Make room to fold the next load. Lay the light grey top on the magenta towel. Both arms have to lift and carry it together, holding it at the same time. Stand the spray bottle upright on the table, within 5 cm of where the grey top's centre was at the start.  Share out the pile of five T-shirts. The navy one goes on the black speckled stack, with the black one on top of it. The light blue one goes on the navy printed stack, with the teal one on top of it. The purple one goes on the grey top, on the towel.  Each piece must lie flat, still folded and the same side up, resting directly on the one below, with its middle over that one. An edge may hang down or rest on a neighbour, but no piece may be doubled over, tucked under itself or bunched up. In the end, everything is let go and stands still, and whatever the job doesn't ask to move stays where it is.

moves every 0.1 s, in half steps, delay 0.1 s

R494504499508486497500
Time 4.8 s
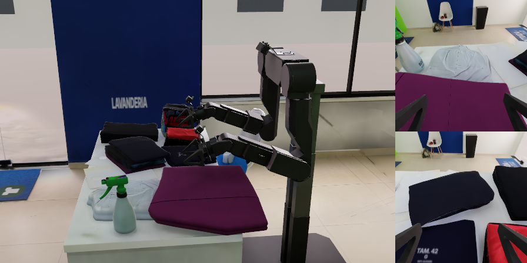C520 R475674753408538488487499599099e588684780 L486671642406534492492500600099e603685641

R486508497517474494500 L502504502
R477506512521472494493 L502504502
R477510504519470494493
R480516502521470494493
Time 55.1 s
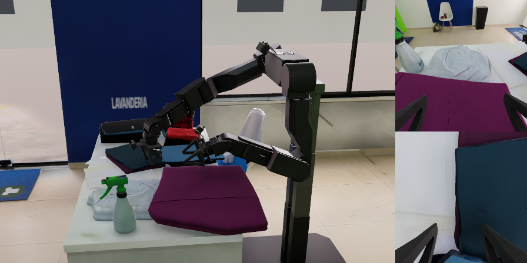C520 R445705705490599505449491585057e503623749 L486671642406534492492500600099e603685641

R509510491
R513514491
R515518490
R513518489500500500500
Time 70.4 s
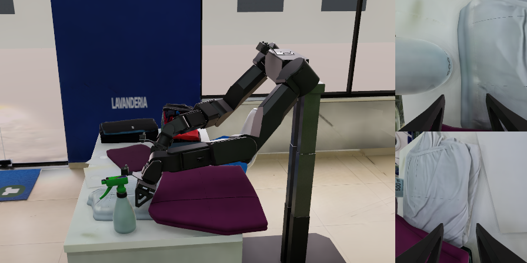C520 R450695670458574448492554584042e518652752 L446696597458591499497499600053e543647610

R477514486
R481510488498504500500
R482506496
R484504496
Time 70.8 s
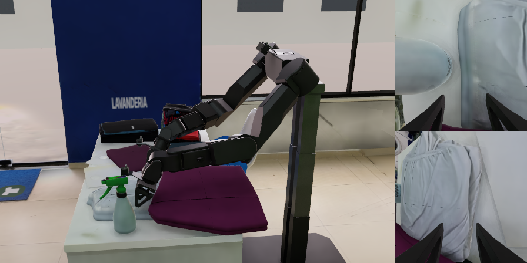C520 R447699667457574448495556583042e518651747 L446696597458591499497499600053e543647610

R485500492500502500500
R483498492498504500500
R485498490
R488498497e485478494
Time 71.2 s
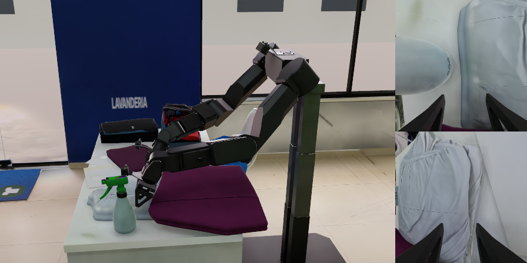C520 R445701665457574448496556582042e517650744 L446696597458591499497499600053e543647610

R490496501e486480501
R485490508505498507500
R487494513
R489496511
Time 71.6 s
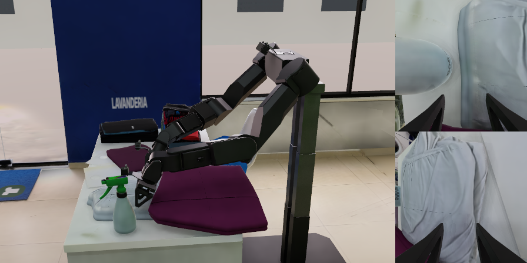C520 R446701663458573447497558581042e516648743 L446696597458591499497499600053e543647610

R489494511
R489494511
R489496509
R493496505
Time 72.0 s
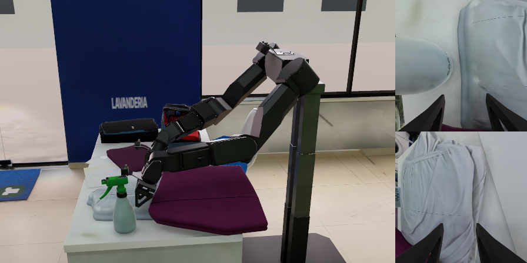C520 R444701664457573447497558582042e516647743 L446696597458591499497499600053e543647610

hold
hold
hold
hold
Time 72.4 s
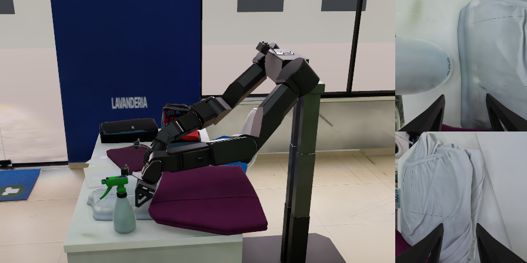C520 R444700665456573447497557582042e515647744 L446696597458591499497500600053e544648610

hold
R504504496 L502506500
R509510495500502500500 L506510501
R511512495 L510512503500498500500
R515514490500502498500 L510514503
R519520488 L510516503
R522520486 L510516501500498500500
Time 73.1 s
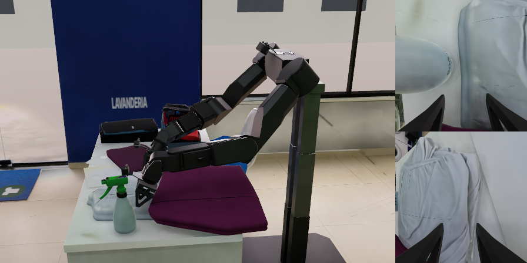C520 R443701666454573449498556583042e516647744 L446697597458591499497500600053e544648610

R522520486 L506510501
R522518486 L506508503
R522518486e500500496 L504506502
R522518486e500498498 L504508502
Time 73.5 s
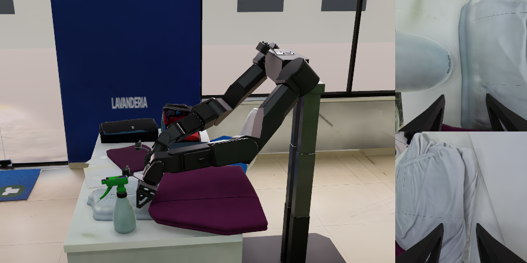C520 R445704665454573449499557582042e516649744 L447697597458591498496500600053e545649610

R517516492 L506508503
R500500500 L500500500
R500500500 L500500500
hold
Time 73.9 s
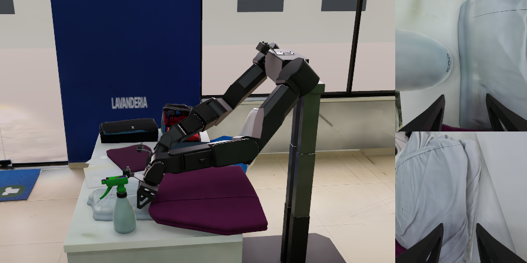C520 R446705664454573449498557582042e516648743 L447698597458591498496500600053e545649610

R502504500
R502494502 L504512500
R502480500 L510526501
R502482500498500502460 L514526501500500498460
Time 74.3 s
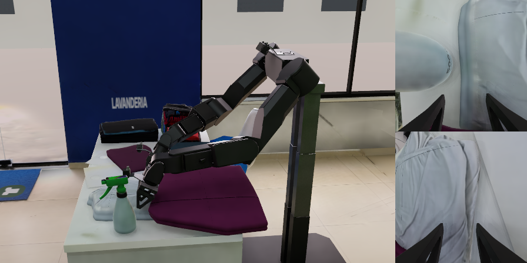C520 R446705665455574450500556583042e516648744 L447698597457590498496500600053e545649610

R501484492496498504460 L512518501500500496460
R505492488498498500473 L502506500500500498462
R507498493498498500489 L502504500500500500483
R507496489498498500491 L502504504500500500492
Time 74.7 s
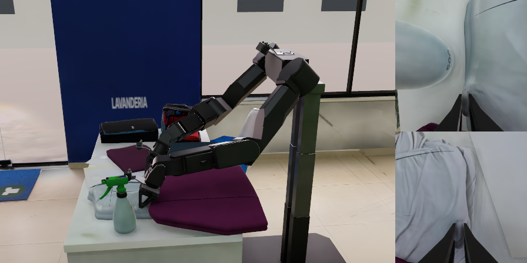C520 R445703666454573450499556583010e516648745 L448701597457590497496501600009e546650610

R507498489498498500491 L502506504500500498492
R507496489498498500491 L502506504502502498492
R497480490499498514491 L489486505501500514492
R485460490499498528491 L480466502499500528492
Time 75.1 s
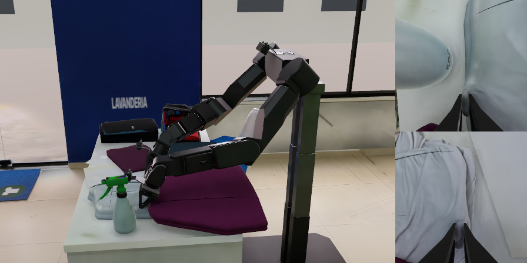C520 R445702666452573450499556583009e516648745 L448701597456590497495501600009e547651610

R483450486498496534491 L477456504498502534492
R484448484496496536491 L476450501498502534492
R482442484496496534491 L474442499498502534492
R481436486496496534491 L474438499498502534492
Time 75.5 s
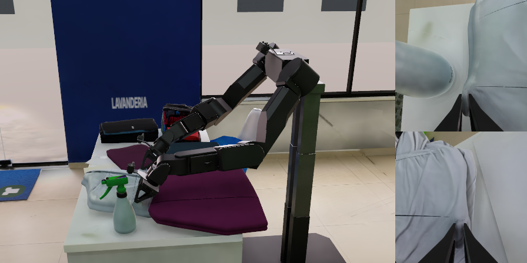C520 R440695666437561451487554583009e516649748 L443694597437578496495501600009e551654610

R481424486497496530491 L474424499497500530492
R483416486495494524491 L476412499497500524492
R485396486494494517491 L478394500500502518492
R492382485493494513491 L484386500501502514492
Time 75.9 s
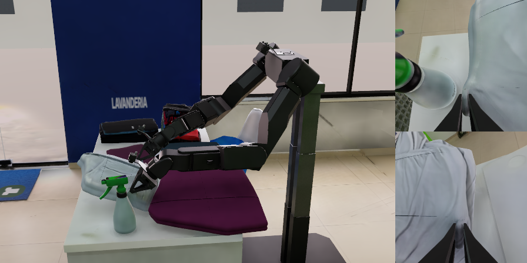C520 R436684666429550450478552583009e515648750 L440683597426567496495500600009e553656610

R496408481493494511491 L486414499497502512492
R500446480495494510491 L488448501497502510492
R503482486 L496478502
R503490492 L498486500
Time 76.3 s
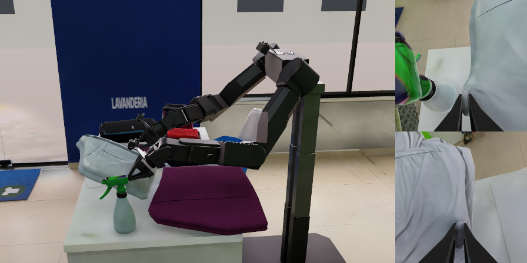C520 R435672665428545447474553581009e513645752 L438672597423564496495501600009e552655609

R503492492 L496486500
R503490492 L496484500
R503492492 L496488502
R503492492 L496488502
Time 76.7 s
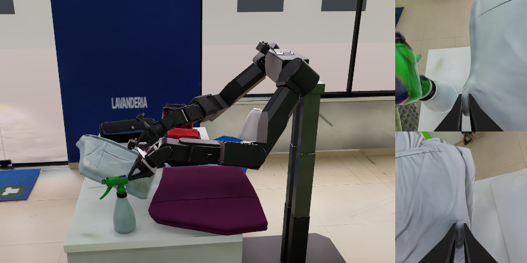C520 R435672665428545447474553581009e513645752 L438672597423564496495501600009e552655609

R503494492 L496490504
R503494492 L496490504
R503496494 L498492502
R503498494 L498494500
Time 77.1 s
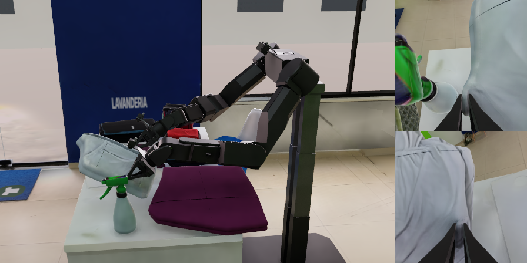C520 R435671665427544447473553581009e513645752 L438671597423563496495501600009e552654609

R503498494
R503498494
R503498494
R502500496
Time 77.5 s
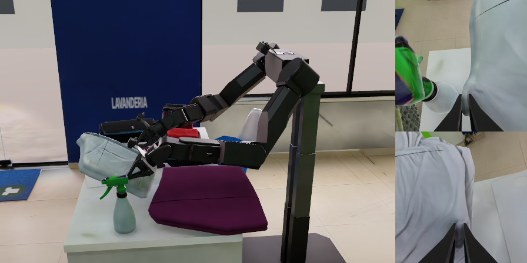C520 R435671665427544447473553581009e513645752 L438670597423563496495501600009e552654609

hold
hold
hold
hold
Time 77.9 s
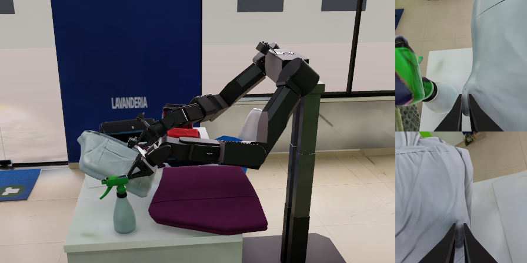C520 R435670664428544447473553580009e513645752 L438670597423563496495501600009e552654609

hold
hold
hold
R510456501497500494491 L510454501502500496492
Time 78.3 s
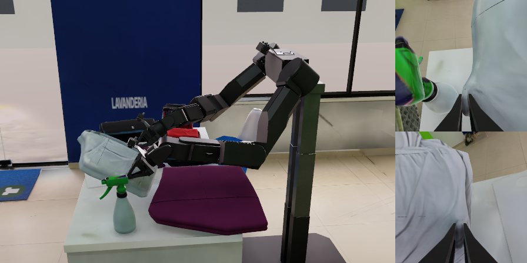C520 R435670664428544447473553580009e513645752 L438670597423563496495501600009e552654608

R520410500493498489491 L520410500503500490492
R521362494484494496491 L519366496498498498492
R518356502484496496491 L519358490500496502492
R531380507488498495491 L533372487500498500492
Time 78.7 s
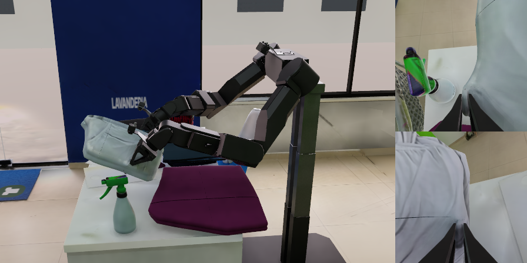C520 R440654663432547444476558578009e510641753 L442655600428570498497500600009e550651607

R539390510492498495491 L545386489498498498492
R555406508492496497491 L562402486498496500492
R568414501492496499491 L572412485500496502492
R575446498492496497491 L578444484e550486449
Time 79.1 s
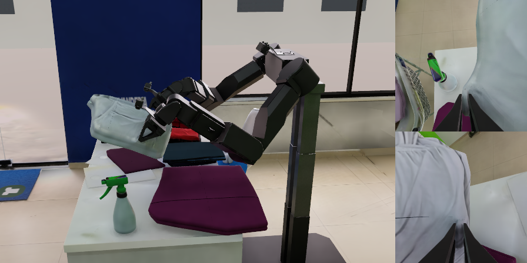C520 R450635663434548441479563575009e507636754 L452634600431572498497499600009e550647603

R573468494494496499491 L576472482498496500492e570480431
R578480488494494497491 L581494476491496493492
R551496489496496498491 L549504491496500496492
R551510491498496496491 L549512495496500496492e557482458
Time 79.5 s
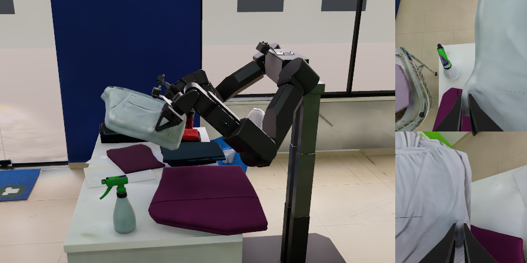C520 R463627662436546438478566572009e508636753 L466625597431572498496499600009e560642592

R561524496501500494491 L563522497501498492492e571480453
R576524488499496494491 L577522478491496491492
R570534489497496492491 L568532483497498492492
R561542492499498492491 L561542492501498492492e574488470
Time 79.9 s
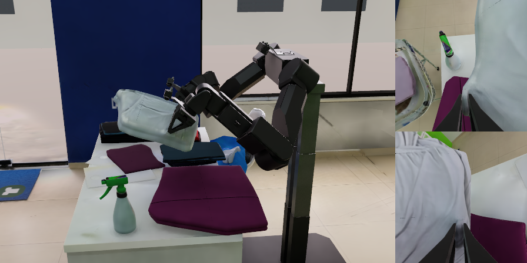C520 R474630661437547438480567571009e510641750 L477628597433575497496500600009e572639584

R561558492501498488491 L563554493499498488492e580476464
R543538492501496492491 L545534477491496489492
R537538496499498494491e529538493 L537534490499498494492
R544548499501500492491e537546492 L545544497501498494492e559476478
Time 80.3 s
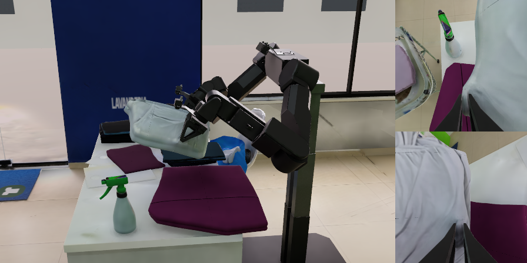C520 R483637660440550437483568571009e516648748 L487635596437578497496500600009e584636579

R561570492501498486491 L561564494499498486492e575462472
R543548492501498490491 L546542481493496487492
R536542498501500492491 L537536490499498492492
R545548497501498492491 L545546493501498492492e550464483
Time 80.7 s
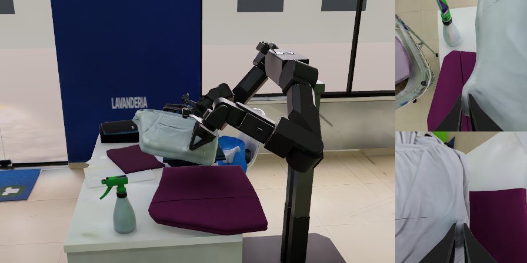C520 R492646659443553438487569571009e523657747 L495643596441581498497500600009e594631576

R557566494501498486491 L557564490499498486492e561450478
R557574496502498484491 L559558478492496483492
R551566497501500486491 L553558490499498486492
R549564497501500486491 L549554493501498488492
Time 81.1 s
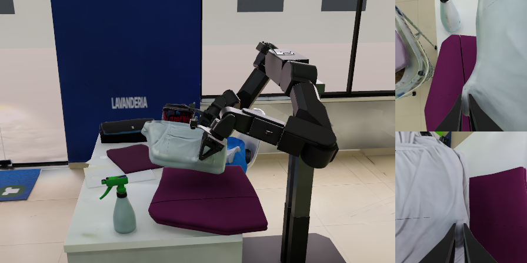C520 R501657658447557437491570571009e530664746 L504653596447585499497499600009e602625574

R547562495501498488491 L547556489499498488492e535474494
R538558498501500488492 L539546488497498490492e527468493
R534556500503500488492 L538538482493496487492
R524546501503500490491 L527532491497498492492
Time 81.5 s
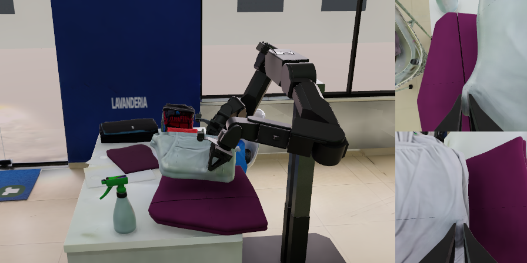C520 R509666657451560436496571570009e539671746 L512663596453588500497498600009e608623573

R518542500505500492492 L521528490
R516544502505500494492 L517526488498498496492
R514542501505500494492e530518503 L515522488499498494492
R510544505507502493492 L512518485
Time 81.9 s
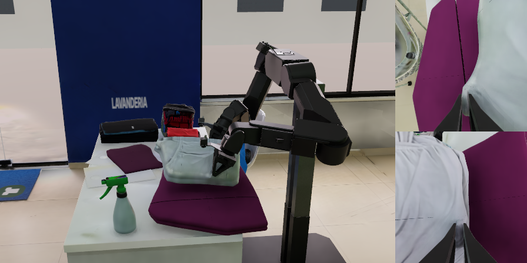C520 R512670656452560435497572569009e544674747 L515668597456590501497498600009e610623573

R512542501505502492492 L514520485496496496492
R508534501505500494492 L514522483496494496492
R508536505505500492492 L512520485
R508538505505500492492 L514522485
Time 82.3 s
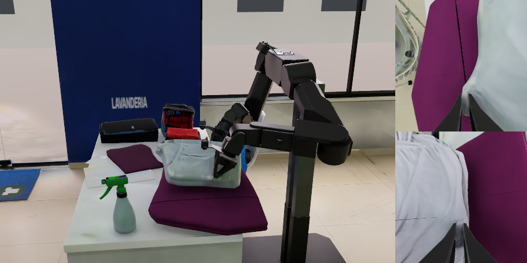C520 R514673656453560436498572569009e548676747 L516670597457590500498499600009e611623573

R505538507507502493492 L512518485498496496492
R501532506507502495522 L508510485498496496522
R499526506504502496522 L506508485498496498522
R499526508507502495517 L505508486498496498516
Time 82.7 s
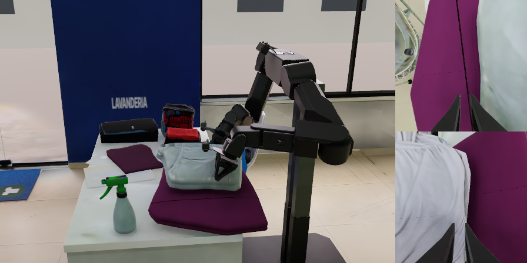C520 R515674656454560435498572569020e549677747 L517672596457590500497499600020e612622573

R499528510507502495500 L505506486
R495524510506502497500 L505506486
R495524510506502497500 L503506488
R495518508 L505508492
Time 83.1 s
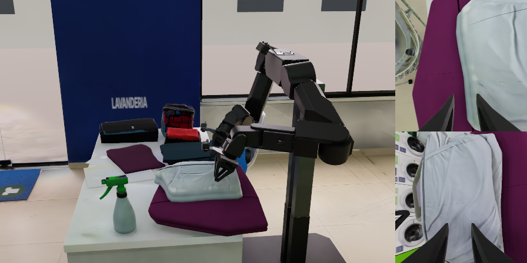C520 R515676655455562436498572570029e549677747 L517672595457590499496499600028e612622573

R497512506 L504506496
R497508506 L502502498
R497506506
R497506506
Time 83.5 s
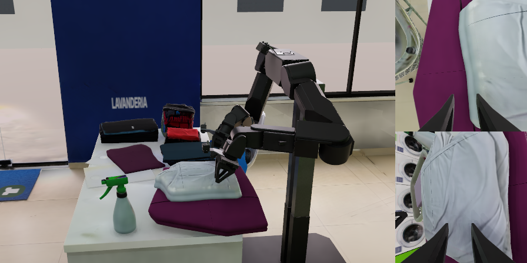C520 R515677656455563436499571570029e549677747 L517673595458591499496499600028e612622573

hold
hold
hold
R501460514500500500509 L491458487500500500507
R499418526500500500509 L483416474500500500507
